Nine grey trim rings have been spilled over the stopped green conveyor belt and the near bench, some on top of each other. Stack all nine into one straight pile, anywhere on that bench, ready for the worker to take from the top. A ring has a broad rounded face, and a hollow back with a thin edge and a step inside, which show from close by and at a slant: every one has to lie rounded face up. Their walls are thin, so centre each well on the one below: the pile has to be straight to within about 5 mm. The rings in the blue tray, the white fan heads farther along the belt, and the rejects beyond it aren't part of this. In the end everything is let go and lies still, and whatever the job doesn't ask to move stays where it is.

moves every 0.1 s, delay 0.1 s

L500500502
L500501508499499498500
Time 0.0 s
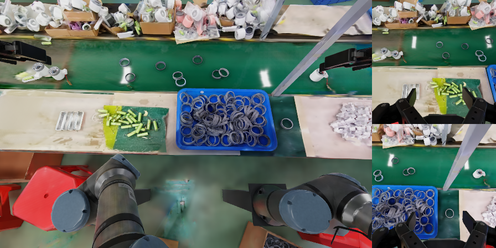C568 R603591328500590543600499501088 L400586331499588548600502498088

L501502518497498495500
L502504531494496492500
L504508545492495488500
L509514560489493486500
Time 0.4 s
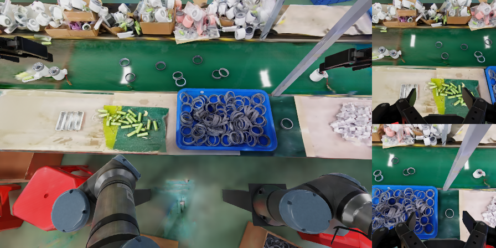C568 R603591328500590543600499501088 L400587334502589546600498499088

L515522574486491485500
L525533588483490484500
L537546599480489485500
L552561607478488486500
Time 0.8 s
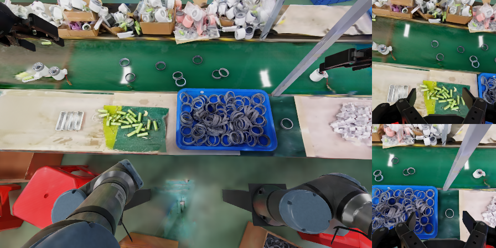C568 R603591328500590543600499501088 L403591351511593536599486507088

L545552584482490490500
L558565586481489492500
L572578586480489494500
L560565568484491496500
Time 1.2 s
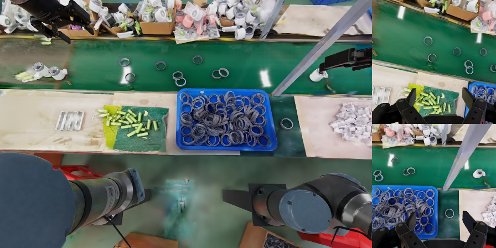C568 R603591328500590543600499501088 L415605373517596521596478519088

L577581570482490497500
L592596567480490499500
L576579552484492500500
L591594549483491502500
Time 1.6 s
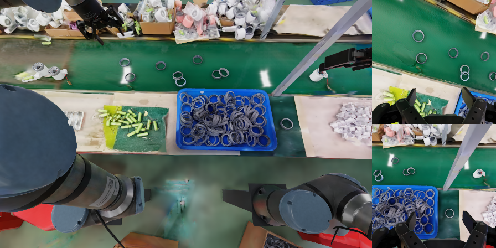C568 R603591328500590543600499501088 L432623390519598508593479530088

L568570533488493502500
L582585531486493504500
L592597526485492505500
L576580519488494505500
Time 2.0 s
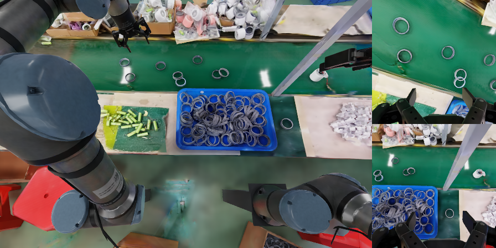C568 R603591328500590543600499501088 L451643400517598497591485538088

L583589514488493506500
L583590507489493507500
L582590502490494507500
L574582498491494507500
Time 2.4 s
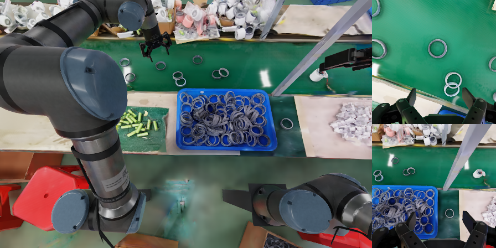C568 R603591328500590543600499501088 L471664404513598487589494545088

L557564496493496506500
L537543496495497504500
L522525498497499502500
L511514499
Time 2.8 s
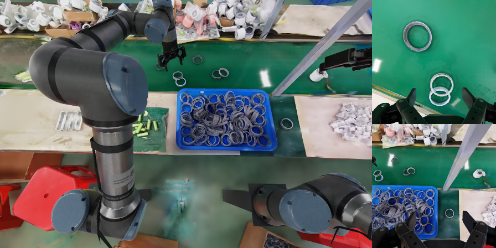C568 R603591328500590543600499501088 L486680403509598482588501548088

L505507500
L503504500
L501502500
hold
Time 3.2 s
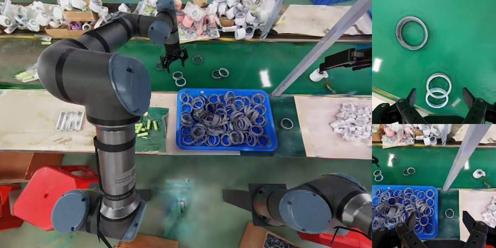C568 R603591328500590543600499501088 L488683403508598481588502548088

hold
hold
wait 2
L502504498500500500488
L503508496500500499488
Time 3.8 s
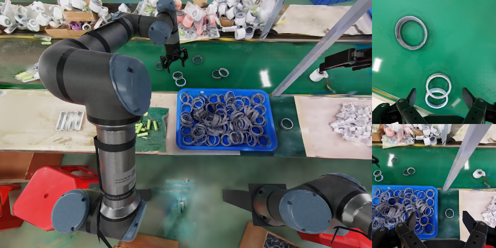C568 R603591328500590543600499501088 L488683403508598480588502548088

L504513494500499499488
L504517493
L504518493
L503519494
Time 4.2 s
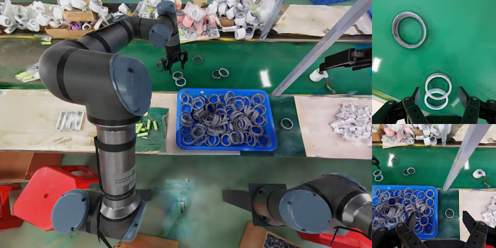C568 R603591328500590543600499501088 L489685402509598481587501549076

L502516495
L501513497
L501509498
L501506498
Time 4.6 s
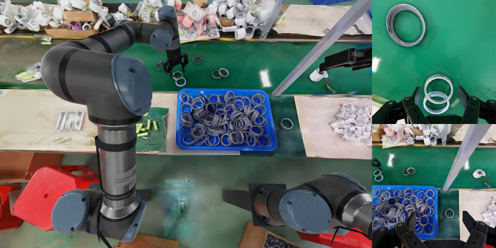C568 R603591328500590543600499501088 L489689401509598481587501549076

L500504499
L500503499
L500502499499500500460
L500501499499500500460
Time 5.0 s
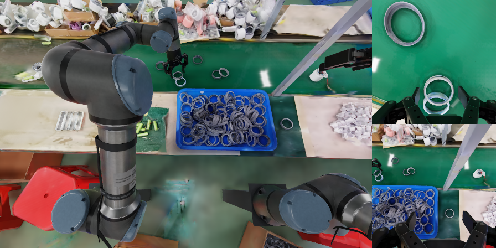C568 R603591328500590543600499501088 L489690400509598481587501549076

L500500499499500500460
hold
L500499501500500500460
L500499501500500500460
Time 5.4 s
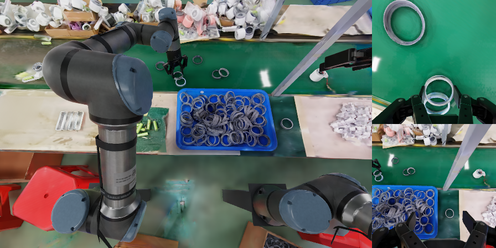C568 R603591328500590543600499501088 L490690400509597480587502549057

L500486501501500500460
L500474501501500500460
L491462487
L482452474
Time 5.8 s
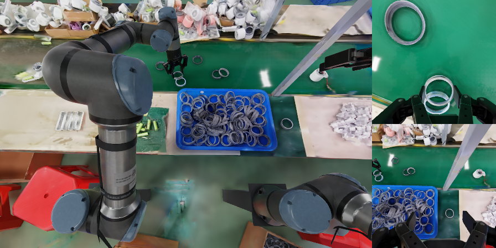C568 R603591328500590543600499501088 L490688400509597480587502549057

L483461474
L485473478
L491484486
L495491493
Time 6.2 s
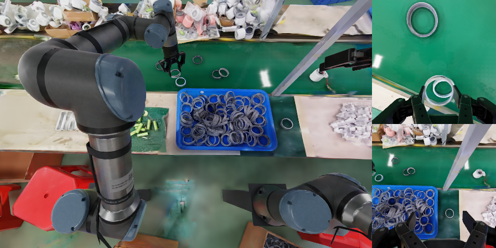C568 R603591328500590543600499501088 L486679395510598480587501549057

L497495496
L498497498
L499498499
hold
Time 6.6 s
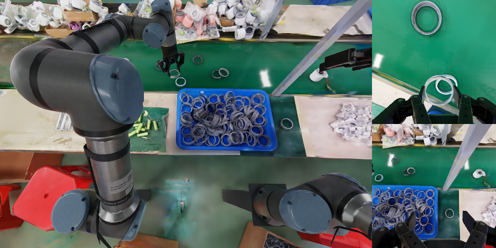C568 R603591328500590543600499501088 L485678393510598480587501549057

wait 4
L498501498500501500490
L491502490502504500490
L481504478505507501490
L470506463508511502490
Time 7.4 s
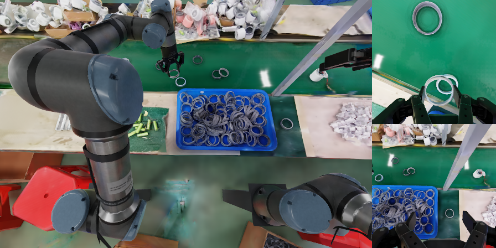C568 R603591328500590543600499501088 L484678393509598481588501548057

L461508448511514503490
L455510435513516504490
L452511426513516505490
L454512424513516505490
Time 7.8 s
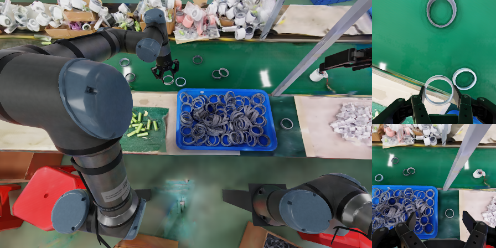C568 R603591328500590543600499501088 L476679382506599488592499539057

L459511429511514505490
L468509442509511504490
L479507460506507503490
L487504476503504502490
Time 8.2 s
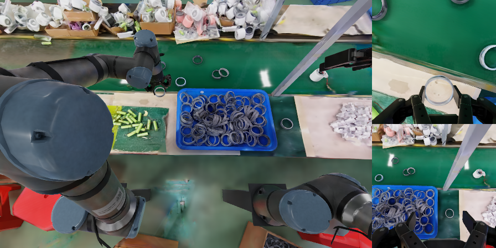C568 R603591328500590543600499501088 L466682366501600498596500527057

L493502487
L497501494
L498501497
L499501498
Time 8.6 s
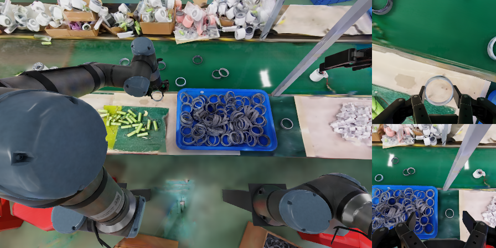C568 R603591328500590543600499501088 L464682361500600500597500525057

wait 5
L501501501
L501502501
L501503501
L501503500
L500504500
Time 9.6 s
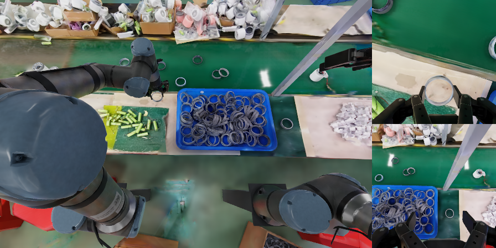C568 R603591328500590543600499501088 L463683361500600500597501525057

L500504500
L500505500
L500505499
L500505499
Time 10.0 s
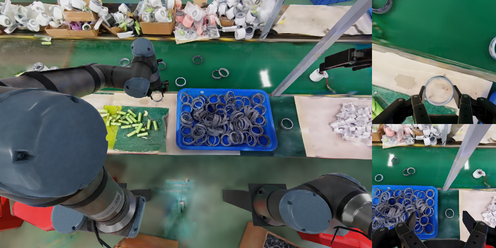C568 R603591328500590543600499501088 L463683361500600500597500525057

L500505499
L500506499
L500506499
L500506499
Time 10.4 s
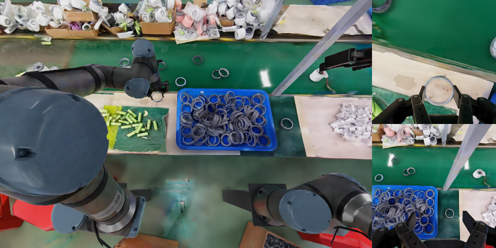C568 R603591328500590543600499501088 L463684361500600500597500525057

L501505499
L501505499
L500505499
L500505499
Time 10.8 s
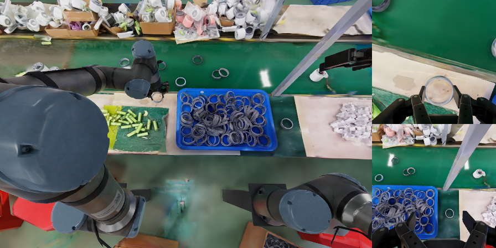C568 R603591328500590543600499501088 L463685361500600500597500525057

L500505499
L500506499
L500506499
L501505500
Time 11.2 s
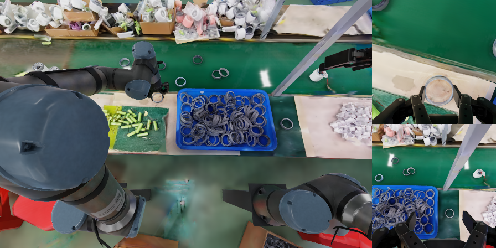C568 R603591328500590543600499501088 L463686361500600500597500525057

L501505500
L501505500
L500505499
L500505499
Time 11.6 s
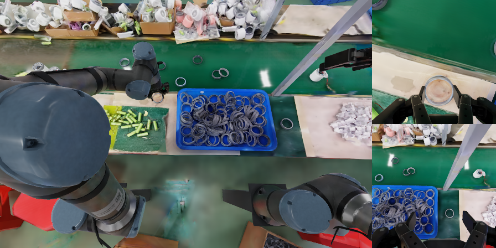C568 R603591328500590543600499501088 L463687361500600500597500525057

L500505499
L500505499
L500505499
L500505499
